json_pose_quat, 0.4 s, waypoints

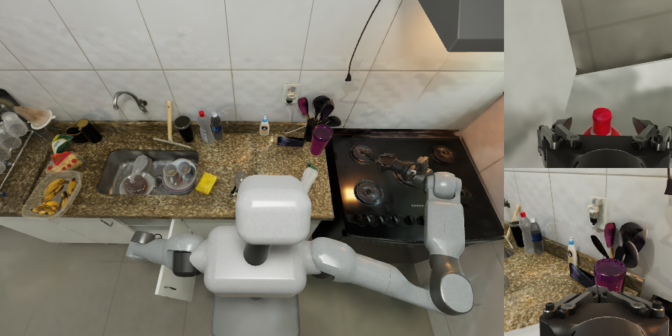R 448 -471 347, 69 59 -42, 64 -76 0, 0. L 247 554 -393, 38 -8 -92, 18 98 0, 89. Camera -162 -4 1275, 50 2 -87, 2 -100 -1
{"right": {"position": [0.448, -0.471, 0.347], "rotation": [0.186, -0.792, -0.289, -0.504], "gripper": 0.000}, "left": {"position": [0.247, 0.554, -0.393], "rotation": [0.196, 0.090, 0.976, -0.020], "gripper": 0.089}}

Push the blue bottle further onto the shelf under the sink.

{"left": {"position": [0.245, 0.553, -0.393], "rotation": [0.198, 0.090, 0.976, -0.023], "gripper": 0.085}}
